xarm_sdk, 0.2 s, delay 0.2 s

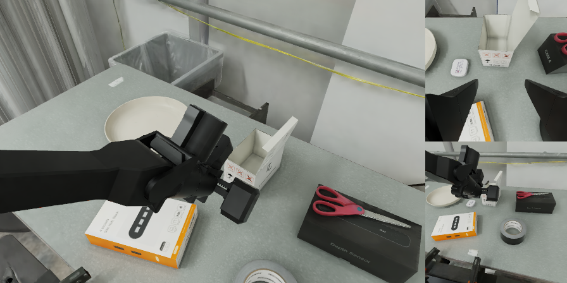R 405 -48 134, 66 -3 -75, -4 -100 0, 69. Camera 110 -232 581, 60 40 -70, 56 -83 0
arm.set_servo_cartesian([404.9, -48.0, 134.0, 179.8, -41.6, -2.1])
arm.set_gripper_position(683)

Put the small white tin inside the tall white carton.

arm.set_servo_cartesian([464.7, 69.8, 50.1, 180.1, -41.2, -2.6])
